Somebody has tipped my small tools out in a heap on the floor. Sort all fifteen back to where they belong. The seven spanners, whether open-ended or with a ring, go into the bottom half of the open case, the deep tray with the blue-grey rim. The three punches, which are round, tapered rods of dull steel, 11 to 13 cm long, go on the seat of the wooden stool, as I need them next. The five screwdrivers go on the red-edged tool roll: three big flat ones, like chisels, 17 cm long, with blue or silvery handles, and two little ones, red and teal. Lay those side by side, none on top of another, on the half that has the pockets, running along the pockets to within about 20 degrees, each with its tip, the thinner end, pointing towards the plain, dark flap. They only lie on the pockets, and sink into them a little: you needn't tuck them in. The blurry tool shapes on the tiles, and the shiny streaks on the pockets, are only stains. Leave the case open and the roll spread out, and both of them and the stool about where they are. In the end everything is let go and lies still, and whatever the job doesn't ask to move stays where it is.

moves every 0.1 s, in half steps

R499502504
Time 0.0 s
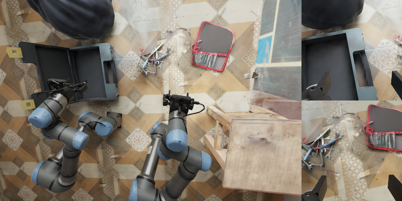C603 R516690226506588548599500487088 L378692241503587548600501492088

R495506515497504505500
R490516533492510510500
R482526553487516517500
R475538568485520517500
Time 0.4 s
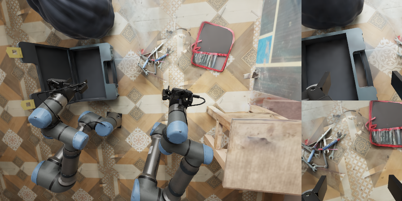C603 R514693232503590543598506481088 L378692241503587548600501492088

R463548581482524520500
R455562589477528519500
R442576596475532519500
R432592598473534518500
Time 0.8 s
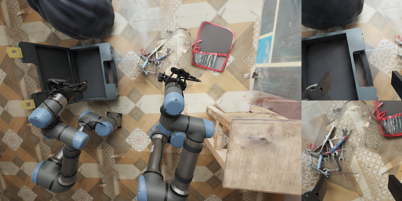C603 R506705248498596530592513462088 L378692241503587548600501492088

R420602596474534513500
R414612589473534510500
R408618578473534506500
R408622568474532503500
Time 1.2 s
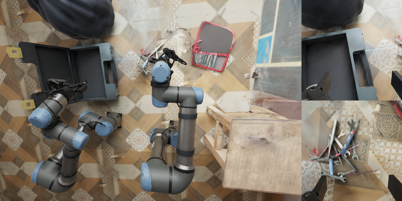C603 R492722263497599516582511444088 L378692241503587548600501492088

R409618555478530500500
R417610542481526498500
R428594529483522497500
R445574519487516498500
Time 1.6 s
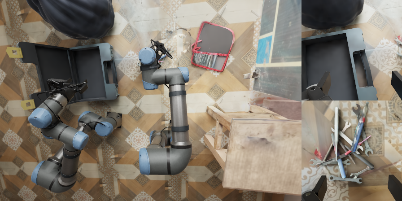C603 R476744271499600502570502429088 L378692241503587548600501492088

R466548511494510499500
R485522505
R495506503
hold
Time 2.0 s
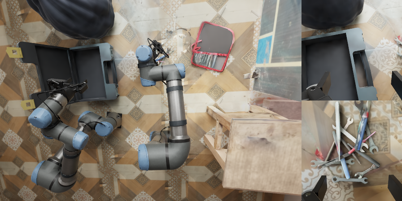C603 R473748272499600500568501427088 L378692241503587548600501492088

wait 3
R521538512495508505500
R567618537485528517500
R612690551477546529500
R608678539479546529500
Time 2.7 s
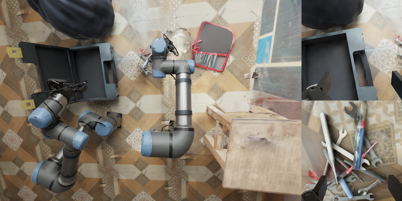C603 R485769279488599493554500416088 L378692241503587548600501492088

R560598516489526517500
R517528503497508507500
hold
hold
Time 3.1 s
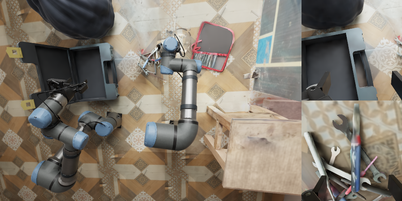C603 R490777280482598491548501412088 L378692241503587548600501492088

hold
hold
R500506498500500500460
R498514498500500500460
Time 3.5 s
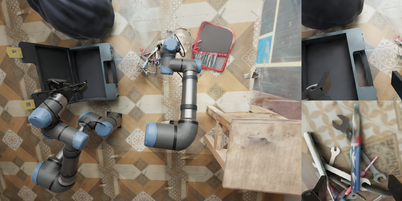C603 R490778280482598491548501412080 L378692241503587548600501492088

R496520499500500500460
R495522497500500500460
R495522497500500498475
R495522497500500498484
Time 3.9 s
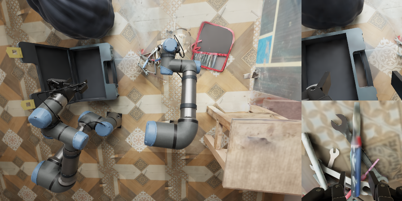C603 R489781279482598491548501412034 L378692241503587548600501492088

R495522497500500498495
R495522497
R495526497
R493528497
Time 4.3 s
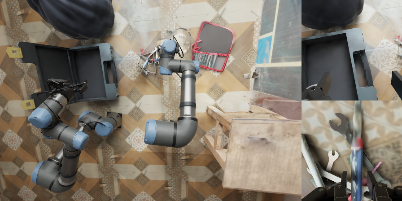C603 R489784279483598491548501412031 L378692241503587548600501492088

R493530495
R493526495
R497520496
R498510498498502500469
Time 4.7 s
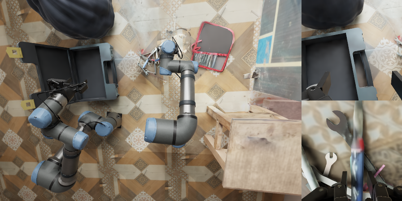C603 R488789279483598491548501412031 L378692241503587548600501492088

R498504498498502500469
R498502498498500500469
R500502500500500500482
R500502500500500500482
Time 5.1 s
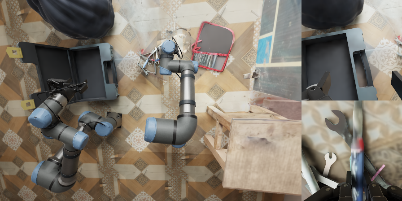C603 R488789279482598491547500412019 L378692241503587548600501492088

R500502500500500500482
hold
hold
hold
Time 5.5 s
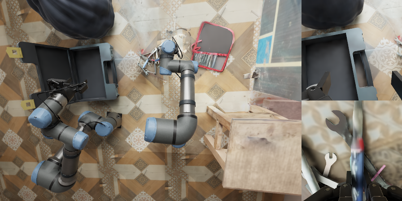C603 R488789279482598491547500412019 L378692241503587548600501492088

hold
R502488500
R504476501
R505466503
R506470507
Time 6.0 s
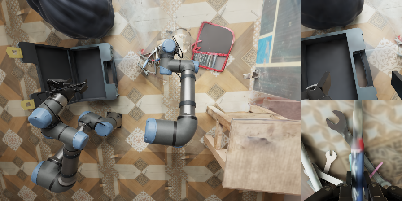C603 R488786278482598490547500412019 L378692241503587548600501492088

R503470505
R503468504
R502468502
R502480502
